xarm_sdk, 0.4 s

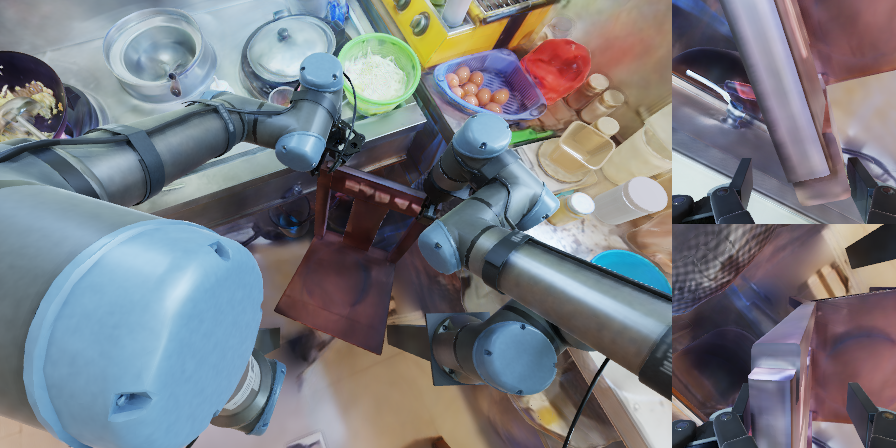R 343 -234 79, 1 0 -100, -93 37 -1, 65. L 471 21 79, 0 0 -100, -77 64 0, 65. Camera 68 12 765, 32 -2 -95, -3 -100 2
right.set_servo_cartesian([343.2, -234.1, 79.2, -179.6, 0.1, -111.9])
right.set_gripper_position(627)
left.set_servo_cartesian([471.2, 20.8, 78.5, -179.9, 0.0, -129.7])
left.set_gripper_position(629)

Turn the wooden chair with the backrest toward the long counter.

right.set_servo_cartesian([327.9, -248.2, 80.3, -180.1, -0.2, -116.2])
right.set_gripper_position(624)
left.set_servo_cartesian([474.4, -4.0, 79.9, -179.8, -0.1, -134.1])
left.set_gripper_position(623)
